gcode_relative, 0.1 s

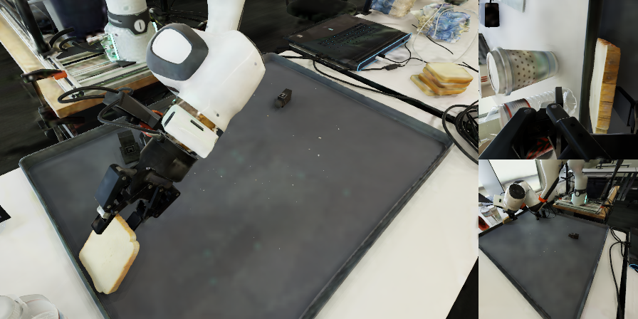R 601 -358 75, 0 -82 -57, -4 57 -82, 55. Camera 893 -380 466, -50 48 -72, 67 74 3

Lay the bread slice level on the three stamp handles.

G91 G1 X0.0 Y0.0 Z0.0 A0.1 B-0.2 C-0.1 S54.3
